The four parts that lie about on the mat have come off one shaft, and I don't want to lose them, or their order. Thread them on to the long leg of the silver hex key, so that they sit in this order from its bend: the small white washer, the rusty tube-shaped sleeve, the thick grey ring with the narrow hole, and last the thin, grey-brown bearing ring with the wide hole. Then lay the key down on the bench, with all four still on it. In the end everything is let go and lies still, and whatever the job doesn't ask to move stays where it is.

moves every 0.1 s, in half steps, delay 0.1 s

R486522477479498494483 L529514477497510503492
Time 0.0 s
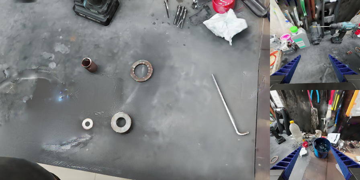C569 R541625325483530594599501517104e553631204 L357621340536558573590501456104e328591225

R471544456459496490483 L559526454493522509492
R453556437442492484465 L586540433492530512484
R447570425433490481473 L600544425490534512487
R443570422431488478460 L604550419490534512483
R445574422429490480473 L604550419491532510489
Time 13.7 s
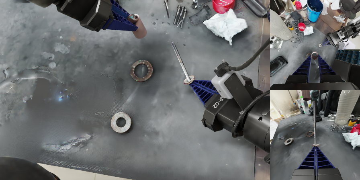C569 R489665306427535559566515573005e574592229 L474626322559580492533466412025e386593291

L571492483489500495490
L541498489493500496490
L511496497
L499496502
L500496500
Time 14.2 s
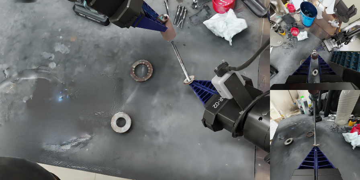C569 R489665306427535559566515573005e574592229 L483626320560579487532461414025e395592292

L500496500
L500496500
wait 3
L503512497
L505526491
L506540485
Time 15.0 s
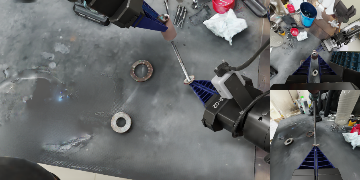C569 R489665306427535559566515573005e574592229 L484627319561578487532461414025e394594292

L509544482
L511560476
L513574470
L514582466
L516582467
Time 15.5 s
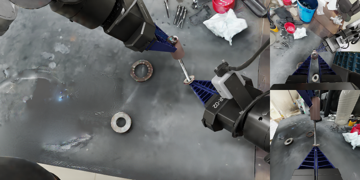C569 R489665306427535559566515573005e574592229 L486643314561578488532461414025e392602290

L513572470
L511560474
L509534484500500500524
L503514490500502500524
L501504496502502501517
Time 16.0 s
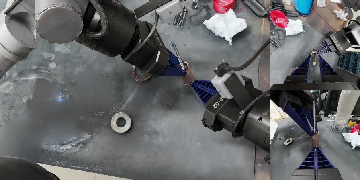C569 R489665306427535559566515573005e574592229 L488654309561578487532461413045e391609287

L501504498
hold
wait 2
L465504486
L427504471
L398518450512508503513
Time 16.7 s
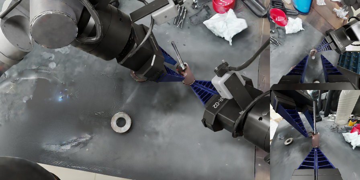C569 R489665306427535559566515573005e574592229 L481655307560579488532462413047e384610284

L390528433525518507513
L389542423538528513515
L394548420544534514509
L416540428534528512505
L435530442524520509500
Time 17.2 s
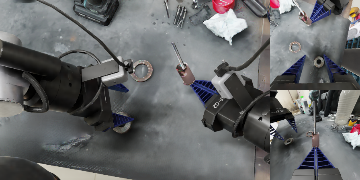C569 R489665306427535559566515573005e574592229 L454665291551586502515494401067e360612274

L469514470513510504500
L492506485
hold
hold
hold
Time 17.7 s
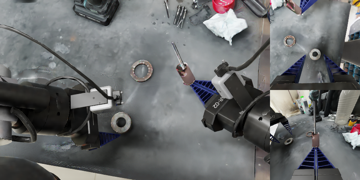C569 R489665306427535559566515573005e574592229 L450667287549587505510500401067e354612269

hold
L501516498
L501532498
L499536498
L498532499
L498520499499500502466
L498508499499500502466
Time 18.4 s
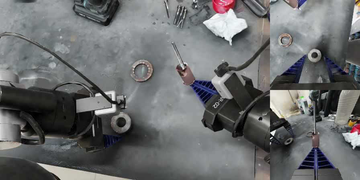C569 R489665306427535559566515573005e574592229 L450674286549587505510500401055e354614268

L499502502500500500478
L499500502500500500486
L499500502498500499486
L500500500498500499486
hold
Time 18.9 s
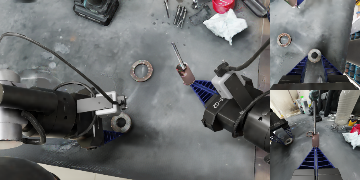C569 R489665306427535559566515573005e574592229 L450674286549587504510499400047e354614268

hold
hold
L505462505494498498490
L507424510489498495490
L529396544488496492490
L544392566483494493490
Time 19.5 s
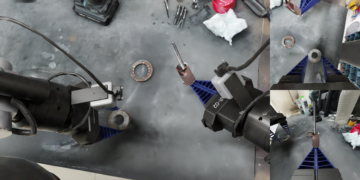C569 R489665306427535559566515573005e574592229 L453662288552586498511490401047e358609273

L558390583484494491490
L559396585484494491490
L562398582482494491490
L562400582482494491490
L570428570484496491490
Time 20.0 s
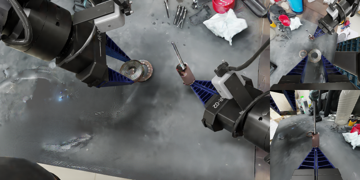C569 R489665306427535559566515573005e574592229 L468636309558580486514473405047e376600287

L578454555484496491490
L573486535485496496490
L564504524488496497490
L535508510494498498490
L509502505
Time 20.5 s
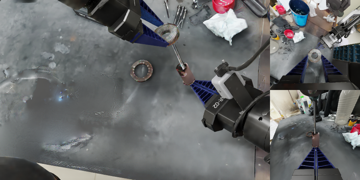C569 R489665306427535559566515573005e574592229 L484631317563575480515463408047e394595292

hold
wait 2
L504514493
L506530487
L507556475
L513570470
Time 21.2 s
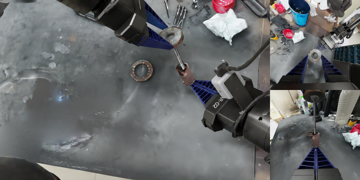C569 R489665306427535559566515573005e574592229 L485637316563575481516463408047e394598291

L514574466
L513570468
L508544479498502499525
L503516488498502499525
L501502496500500500519
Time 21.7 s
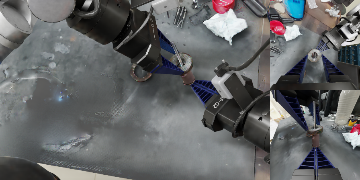C569 R489665306427535559566515573005e574592229 L487650311563575480515463408068e393606289

L501500496
hold
hold
hold
L471504494
L443506488
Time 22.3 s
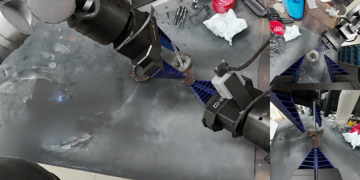C569 R489665306427535559566515573005e574592229 L486650310563575480515463408071e389607288

L419524494508502502500
L411538498517506507500
L421562521533508516500
L442576537548512520500
L461566528539512517500
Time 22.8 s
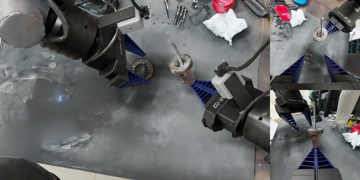C569 R489665306427535559566515573005e574592229 L466663315554584497513488402071e376609284

L470548517526508511500
L485524510513504506500
L496508499
hold
hold
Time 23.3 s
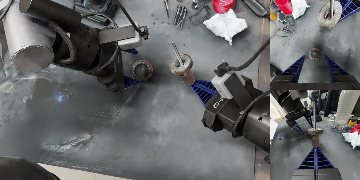C569 R489665306427535559566515573005e574592229 L462669317549587505510500400071e373611282

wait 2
L500514500
L498526499
L498530499
L500526500
L500514500500498500467
L498506499500498500467
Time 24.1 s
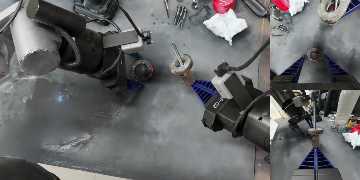C569 R489665306427535559566515573005e574592229 L462674317549587505510500401060e373612281

L500500500500500500480
L500500500500500500486
L500500500500500500486
L500500500500500500486
L504462501493498496490
L506426502485496494490
L517388521482494491490
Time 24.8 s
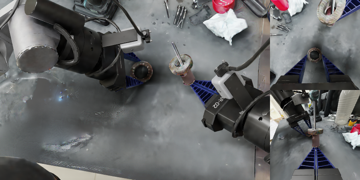C569 R489665306427535559566515573005e574592229 L463667316551586500511494401054e375609283

L528374527480494490490
L539364532480494488490
L541368530479494488490
L556396516478494490490
L567426498478492490490
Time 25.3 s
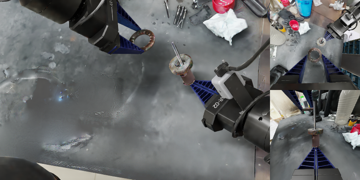C569 R489665306427535559566515573005e574592229 L473637321559580486514473405054e385598290

L568462480482494491490
L561484476487496494490
L536496483492500498490
L511498497
hold
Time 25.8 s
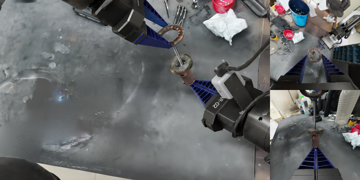C569 R489665306427535559566515573005e574592229 L484632317562575480515463409054e395595292

hold
hold
L502512494
L505526489
L507548481
L510558478
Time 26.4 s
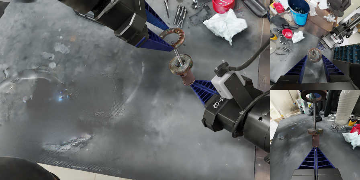C569 R489665306427535559566515573005e574592229 L485637316563575480515462409054e394598291

L511562474
L511560474
L507538483501500498525
L502516492501500498525
L502502501500500500518
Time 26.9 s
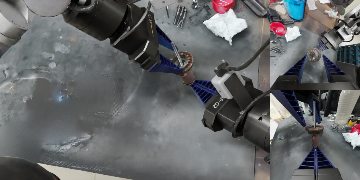C569 R489665306427535559566515573005e574592229 L487648311563575479515462409075e393605289

hold
hold
hold
hold
L469504493
L437506486
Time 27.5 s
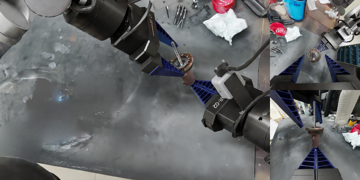C569 R489665306427535559566515573005e574591229 L485648311563575479515462409077e388605287

L404500481509498498500
L391490475516498496500
R500504500490498485496 L387478474526498495500
R500508500480496467496 L391468473533496493500
R495498505476490454496 L391462473536496491500
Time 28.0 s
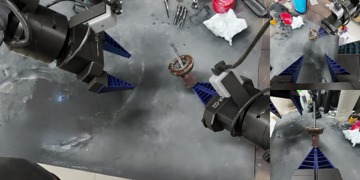C569 R489667305432548555567513573005e573591232 L458645306566575494517478404077e362606276

R493500502470488446496 L391464473536496491500
R492496506469488441496 L415470478529498494500
R492496506467488441496 L437478480522498496500
R493496509472490451496 L470488489511498497500e471494456
R497498510480494461496 L491498493e495508488
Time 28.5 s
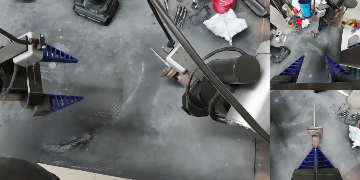C569 R489669305463588529564502577005e566592248 L438638302569571513519499402077e339600258

R501506504483498472496
R499506502485498479496
R501508502485500481496
R501508502487502482496
R503510503487502482496e459514536
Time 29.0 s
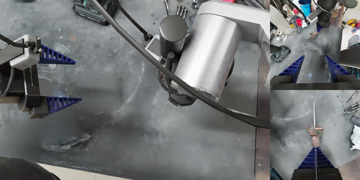C569 R489671305482597515563500578005e555594264 L438638301569571513519499402077e339601256

R502510501486500484496e457514534
R499504502492500491496
hold
R502502499
hold
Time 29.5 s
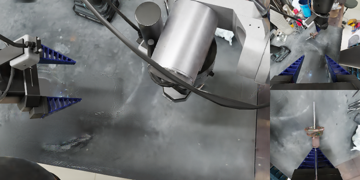C569 R489672305489599509563500577005e549596269 L438638301569571513519499402077e339601256

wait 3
R500500500500500500518
R500500500500500500518
R500498500500500500517
R500496500500500500506
R505472497503500503500
R508448494508500509500
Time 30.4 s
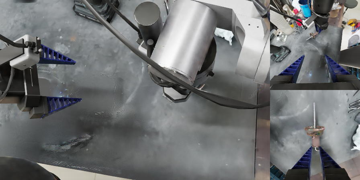C569 R489671305488599509563500578026e551594267 L438638301569571513519499402077e339601256

R512416493511500512500
R516398486511500513500
R515408490511500512500
R512426493510500509500
R505460495505500505500
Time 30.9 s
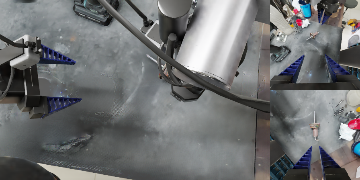C569 R493650302479596517563500577026e559585261 L438638301569571513519499402077e339601256

R501486502e506504493
Re501510498
hold
hold
hold
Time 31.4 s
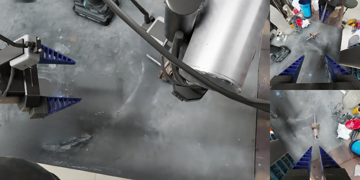C569 R493648302478596517563501578026e561584259 L438638301569571513519499402077e339601256

hold
hold
hold
hold
hold
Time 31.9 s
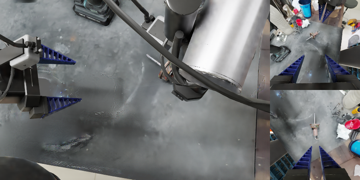C569 R493648302478596518563500577026e561584259 L438638301569571513519499402077e339601256

hold
hold
hold
hold
hold
